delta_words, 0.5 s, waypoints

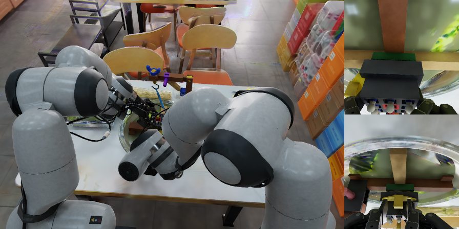R -89 877 560, 13 66 74, -99 1 16, 35. L -79 894 684, 62 78 -8, 16 -2 99, 79. Camera 952, 0 78 63, 100 0 0

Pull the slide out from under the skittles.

R tipaway 0 open 1 L down 9 tipaway 0 close 40
